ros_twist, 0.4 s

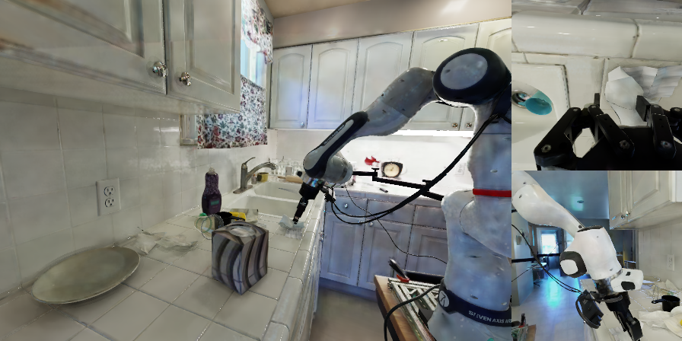R 444 -305 41, 33 -4 -94, 10 99 -1, 50. Camera 434 567 383, 22 -96 -16, -97 -22 3

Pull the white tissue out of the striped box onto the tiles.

twist: {linear: {x: -0.007, y: 0.000, z: 0.058}, angular: {x: 0.01, y: 0.00, z: 0.00}}
gripper: {position: 0.084}
